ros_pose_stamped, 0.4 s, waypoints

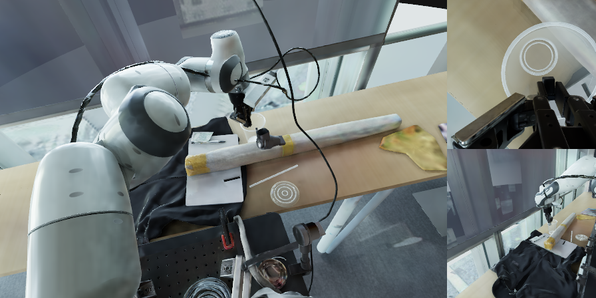R 700 -263 105, -11 -12 -99, -72 69 -1, 17. Camera 44 -160 829, 61 0 -79, -16 -98 -12
pose: {position: {x: 0.7002, y: -0.2630, z: 0.1054}, orientation: {x: 0.393, y: -0.916, z: 0.034, w: 0.072}}
gripper: {position: 0.0167}

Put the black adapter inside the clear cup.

pose: {position: {x: 0.7126, y: -0.2574, z: 0.0927}, orientation: {x: 0.389, y: -0.918, z: 0.028, w: 0.068}}
gripper: {position: 0.0300}
